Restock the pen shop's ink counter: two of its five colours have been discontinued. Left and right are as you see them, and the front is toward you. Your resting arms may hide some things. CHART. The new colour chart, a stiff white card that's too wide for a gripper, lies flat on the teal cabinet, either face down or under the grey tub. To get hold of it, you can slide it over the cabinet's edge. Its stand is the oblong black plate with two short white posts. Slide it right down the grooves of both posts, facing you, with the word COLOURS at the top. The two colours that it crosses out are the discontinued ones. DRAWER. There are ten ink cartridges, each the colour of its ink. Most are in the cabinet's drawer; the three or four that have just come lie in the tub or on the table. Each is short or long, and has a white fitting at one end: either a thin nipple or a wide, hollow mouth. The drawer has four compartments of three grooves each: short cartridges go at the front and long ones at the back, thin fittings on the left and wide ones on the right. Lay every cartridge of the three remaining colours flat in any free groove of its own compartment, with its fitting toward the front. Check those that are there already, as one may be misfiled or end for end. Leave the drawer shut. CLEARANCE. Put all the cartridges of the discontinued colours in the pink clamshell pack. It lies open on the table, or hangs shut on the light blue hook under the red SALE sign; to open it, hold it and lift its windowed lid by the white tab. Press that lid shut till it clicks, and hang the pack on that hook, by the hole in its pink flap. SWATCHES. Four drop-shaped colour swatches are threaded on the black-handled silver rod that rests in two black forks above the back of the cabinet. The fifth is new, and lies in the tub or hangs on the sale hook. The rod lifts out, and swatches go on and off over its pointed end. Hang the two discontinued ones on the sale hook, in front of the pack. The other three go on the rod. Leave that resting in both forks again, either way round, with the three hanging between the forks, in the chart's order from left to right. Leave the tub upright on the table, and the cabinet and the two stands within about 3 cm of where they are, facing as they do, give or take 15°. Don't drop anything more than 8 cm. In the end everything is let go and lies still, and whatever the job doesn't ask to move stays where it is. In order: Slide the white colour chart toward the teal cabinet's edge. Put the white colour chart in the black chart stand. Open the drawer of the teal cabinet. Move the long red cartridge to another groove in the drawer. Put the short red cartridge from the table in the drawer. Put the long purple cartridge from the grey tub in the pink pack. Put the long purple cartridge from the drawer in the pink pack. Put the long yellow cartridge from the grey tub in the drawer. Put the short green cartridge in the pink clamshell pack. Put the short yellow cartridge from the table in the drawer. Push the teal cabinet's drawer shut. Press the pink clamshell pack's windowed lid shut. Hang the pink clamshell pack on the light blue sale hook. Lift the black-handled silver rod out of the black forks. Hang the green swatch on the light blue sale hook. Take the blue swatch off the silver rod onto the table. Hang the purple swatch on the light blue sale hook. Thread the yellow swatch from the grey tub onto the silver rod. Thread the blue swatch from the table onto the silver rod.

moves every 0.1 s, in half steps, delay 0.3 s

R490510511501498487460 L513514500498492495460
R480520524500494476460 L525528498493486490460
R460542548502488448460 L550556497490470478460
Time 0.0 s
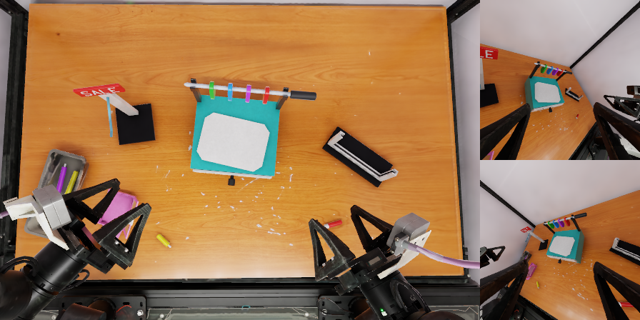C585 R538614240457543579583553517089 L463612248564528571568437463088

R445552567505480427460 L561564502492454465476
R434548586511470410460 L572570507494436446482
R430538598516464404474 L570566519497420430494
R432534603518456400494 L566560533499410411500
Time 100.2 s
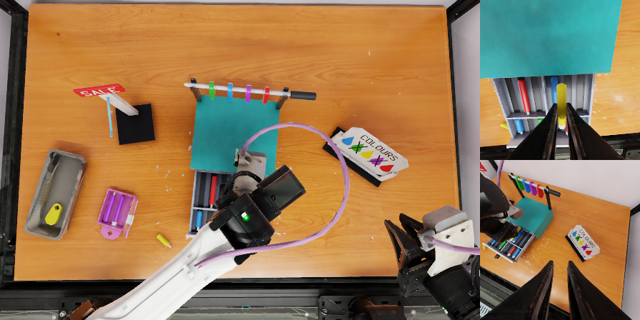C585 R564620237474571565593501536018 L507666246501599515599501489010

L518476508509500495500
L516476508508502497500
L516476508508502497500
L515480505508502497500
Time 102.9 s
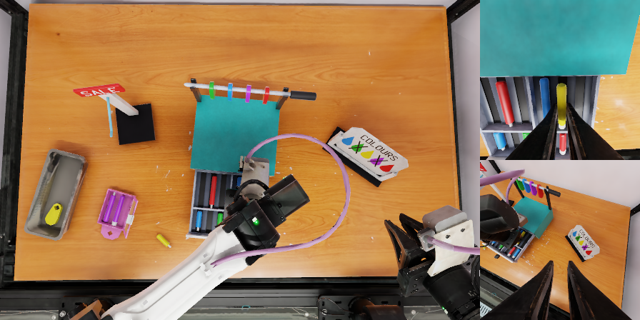C585 R564620237474571565593501536018 L509673244500598519600502491010

L501494494500500496508
L503494495500500496506
L504492495
L504492495
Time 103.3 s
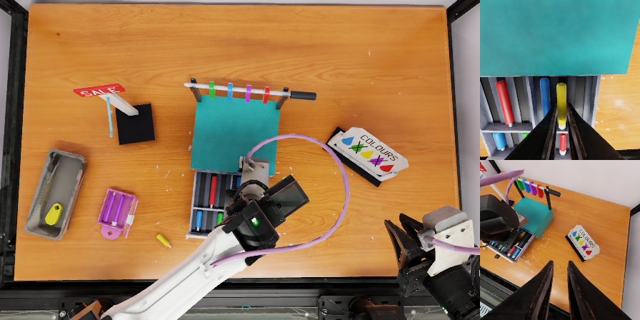C585 R564620237474571565593501536018 L509674244500598519600501491014

L505492498
L504494500
L503496499
L502480501
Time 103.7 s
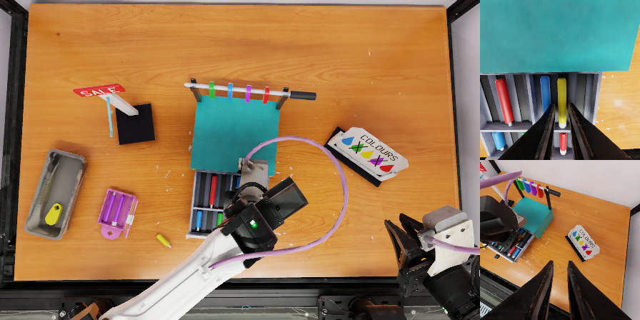C585 R564620237474571565593501536018 L509673243501598519600501491017

L502460501
L498438499
L496420498
L476434485495500502500
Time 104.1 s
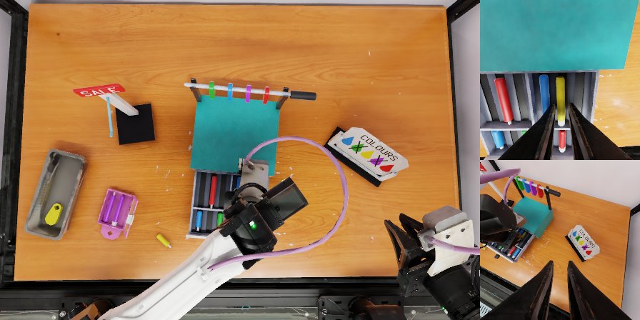C585 R564620237474571565593501536018 L509673243502598519600500491017

L456456471487500505500
L436486453479500508500
L427508444473500510500
L424520445473502510500
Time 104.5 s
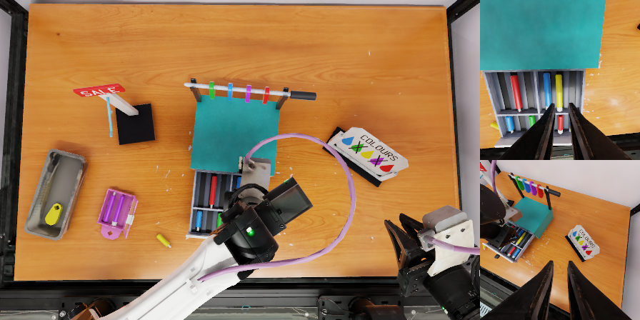C585 R564620237474571565593501536018 L509664243504598520600497491017

L440518459478500510500
L451514468481502507500
L461512471484504506500
L462512473484504506500
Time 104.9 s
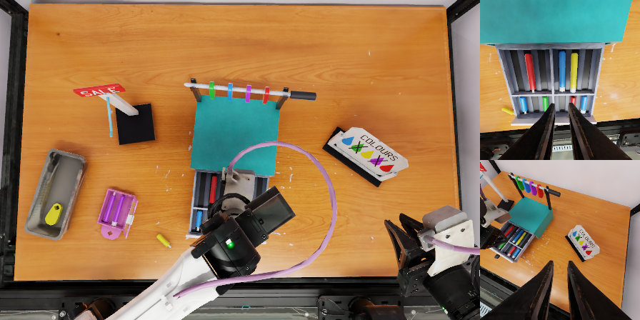C585 R564620237474571565593501536018 L501662235503599511600498492017

L464510477487504505500
L469510481489504506500
L474510486490504507500
L478514490491504505500
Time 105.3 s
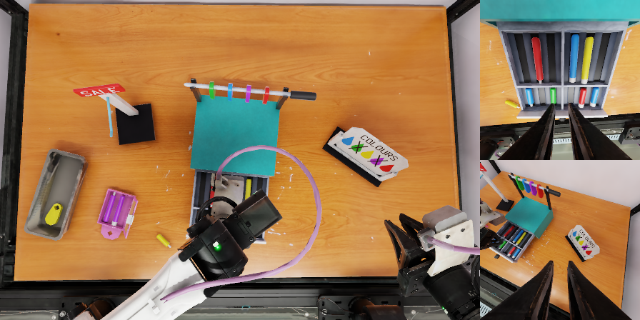C585 R564620237474571565593501536018 L497663231503600505600498493017

L481520493491504505500
L479524493493502506500
L484522497494502504500
L489516499
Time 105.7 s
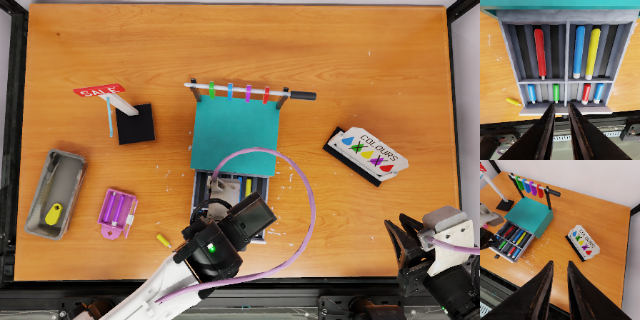C585 R564620237474571565593501536018 L495664230502600503600498492017

L493508501
L494506504
L492506503
L493506501
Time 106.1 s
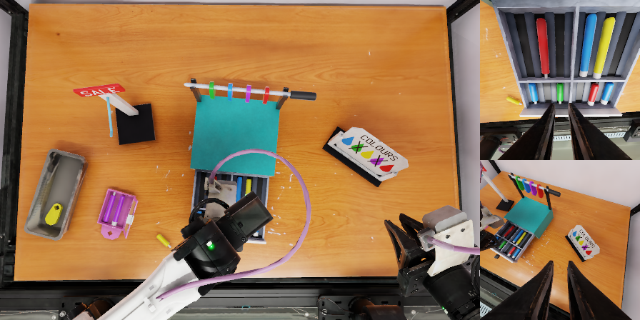C585 R564620237474571565593501536018 L493666229501600501600499493017

L494506499
L496504498
L499504497
L498504499
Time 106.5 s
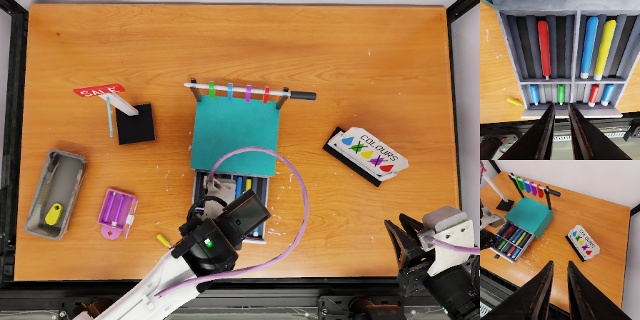C585 R564620237474571565593501536018 L493666229501600501600499492017

L498504499
L498504499
L498504499
L498504499
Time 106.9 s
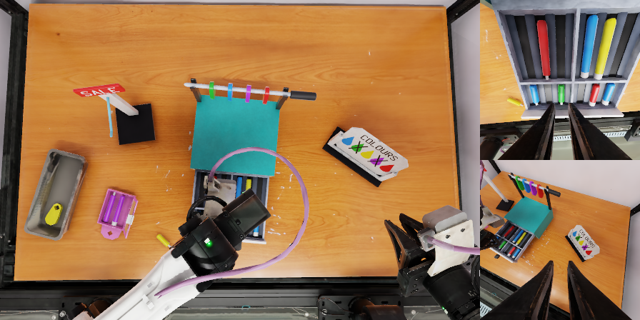C585 R564620237474571565593501536018 L493666229501600500600499491017

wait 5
L500512496
L502520492499502502500
L501528489
L504528491
L508520497
L509512500
L513506501
L511506501
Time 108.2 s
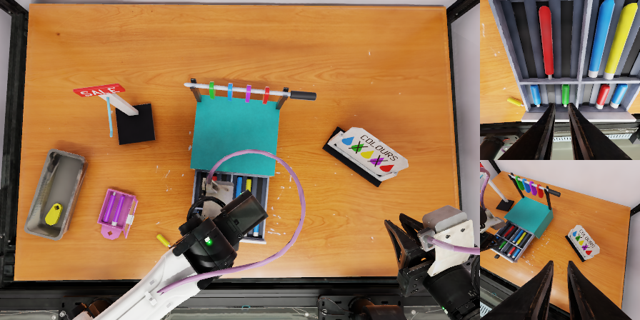C585 R564620237474571565593501536018 L491670228499600499600501491017

L509506500
L509506500
L507516499
L505524498
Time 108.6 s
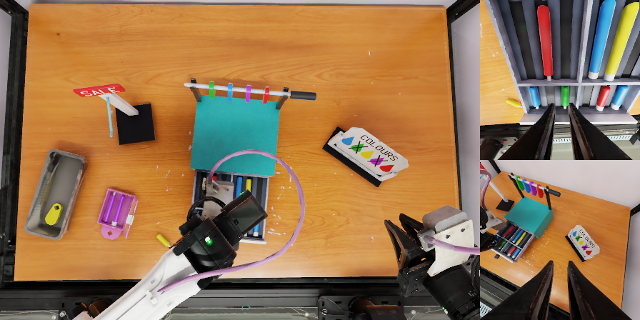C585 R564620237474571565593501536018 L491670228500600499600500491017

L503530497
L503530499
L504520502
L502512501
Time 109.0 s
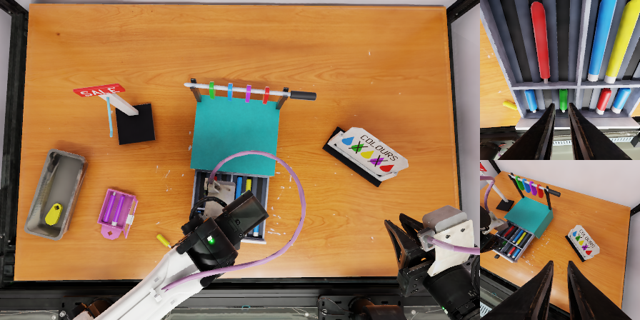C585 R564620237474571565593501536018 L492672228500600499600500491017

L502510501
L502510501
L502510501502500501495
L502510501502500501495
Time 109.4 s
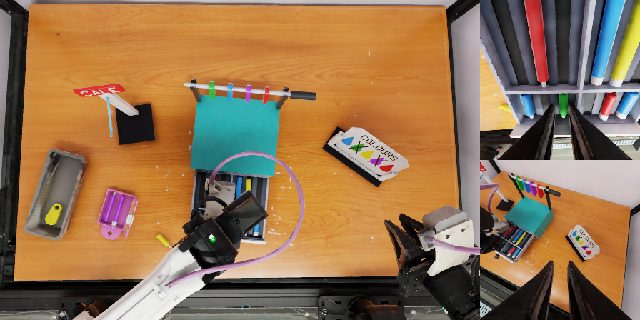C585 R564620237474571565593501536018 L492674228500600499600500491017

L500510500502500501492
L500510500502500501494
L502510501
L503510499
L503510499
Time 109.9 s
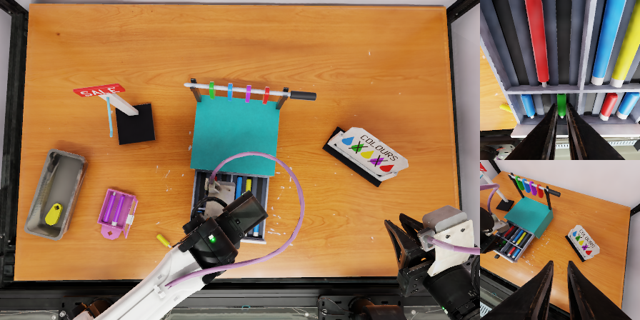C585 R564620237474571565593501536018 L492674228500600499600500491011

L502510501
L502510501
L502510501
L503490499
L503472499
L498446504
L495420506
L477410520501502498500
L454412527501504498500
L411420536500508500500
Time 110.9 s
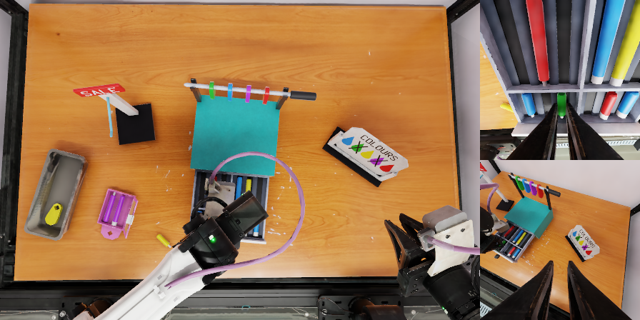C585 R564620237474571565593501536018 L492673228500600499600500491010

L380420546501510498500
L358426544503516497500
L343442533503520499500
L336468512499524502500
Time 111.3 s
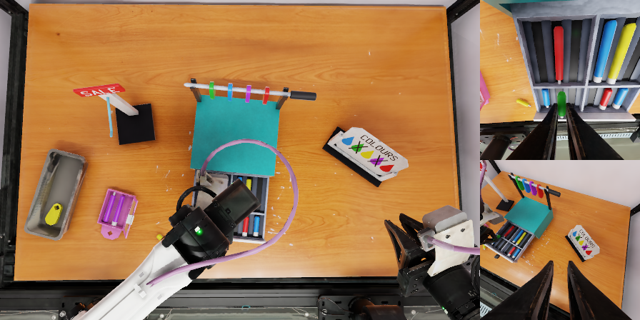C585 R564620237474571565593501536018 L486666233499600498600501491010

L336484501499528502500
L348500489499528502500
L360510483502530501500
L382522478505528498500
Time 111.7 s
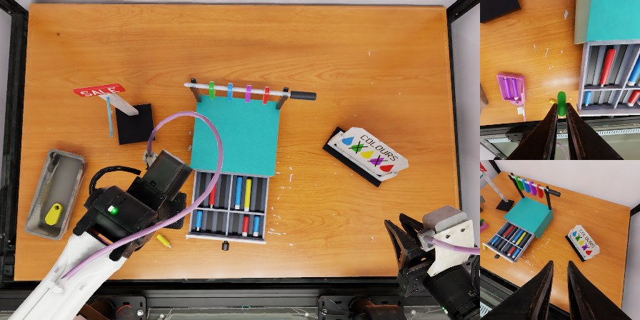C585 R564620237474571565593501536018 L463660240500600499599500489010

L397532479508528497500
L429544487510524498500
L454550499512520499500
L480548510514516498500
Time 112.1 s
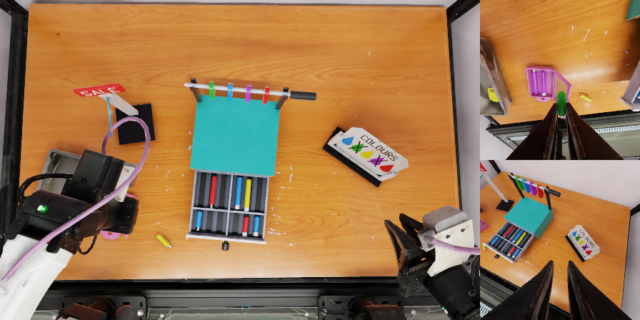C585 R564620237474571565593501536018 L440665236499600494598500483010

L490540517514512498500
L494520522513508500500
L497504521512504499500
L497496516509502500500
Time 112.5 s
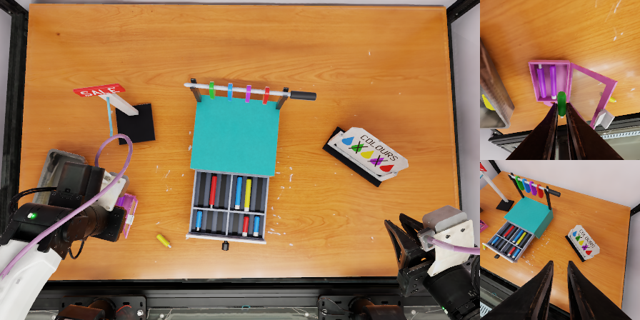C585 R564620237474571565593501536018 L433674232500600494597499476010

L496496509
L496496505
L495496502
L495496502
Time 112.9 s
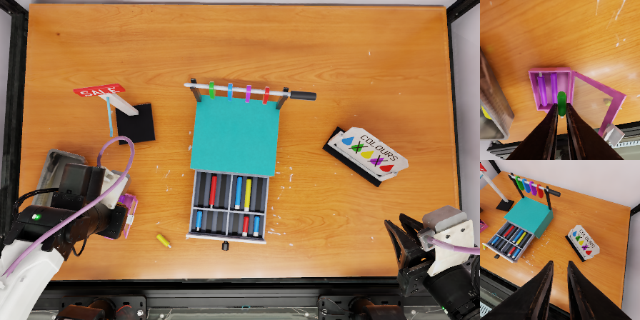C585 R564620237474571565593501536018 L433677234501600498597499474010

L495496502
L496496500
L497496501
L497496501
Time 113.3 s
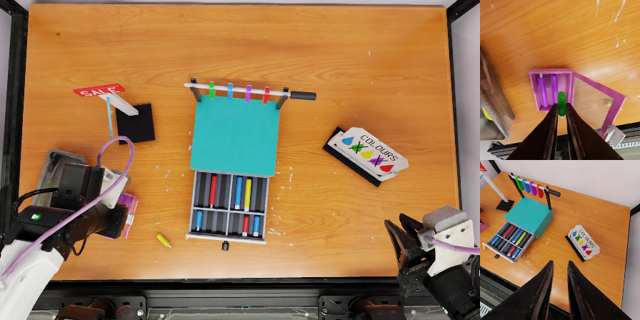C585 R564620237474571565593501536018 L433677235501600499596499473010

L500496500
L500496500
L500496500
hold
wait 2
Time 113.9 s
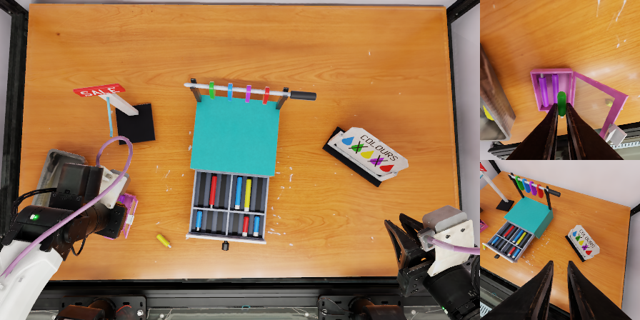C585 R564620237474571565593501536018 L432676235501600499596499473010

hold
L486510502
L471522504
L466532506
L470538508
L485540508500506500500
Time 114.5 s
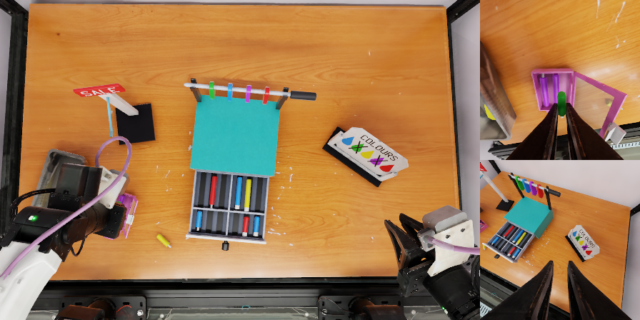C585 R564620237474571565593501536018 L432676235501600500596499474010

L494544508500506500500
L499534506
L500524509
L500516509
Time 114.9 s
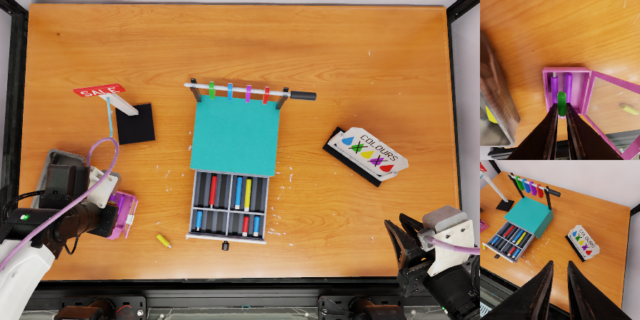C585 R564620237474571565593501536018 L427680235500600500597500475010

L501514507
L501514503496502500508
L500512500496502500508
L500510500496502500507
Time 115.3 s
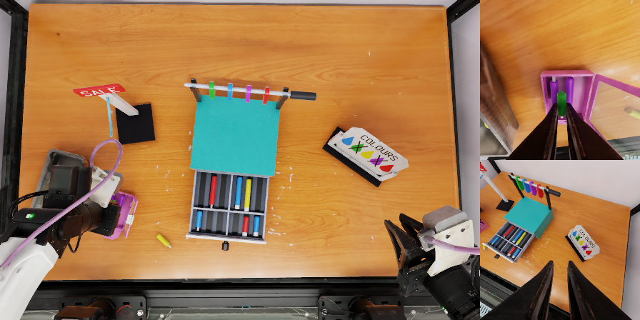C585 R564620237474571565593501536018 L427682235500600501596500473010

L501504503
hold
hold
hold
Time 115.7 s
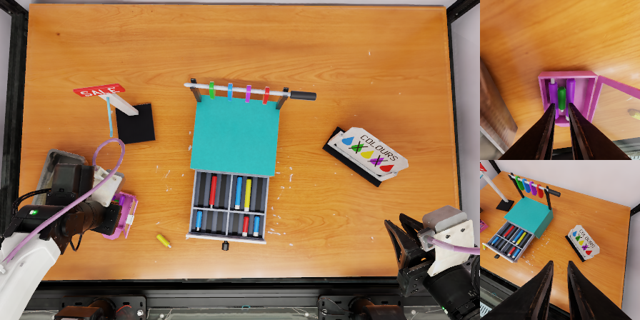C585 R564620237474571565593501536018 L427684235500600499596500473017

hold
L501476503
L499454502
L503426497502496501500
L507404490504492502500
L519400458504474506500
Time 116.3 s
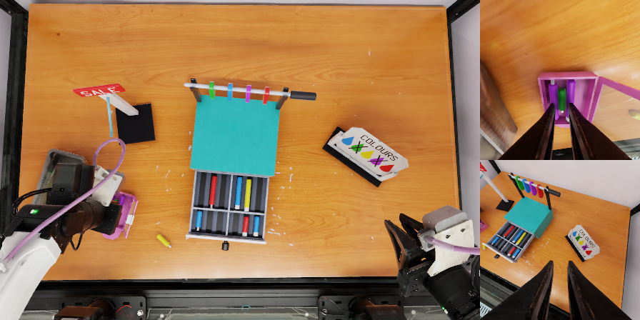C585 R564620237474571565593501536018 L427684235500600499596500473017

L530406430505456509500
L544428410504440511500
L546446407506428511500
L543470412506420511500
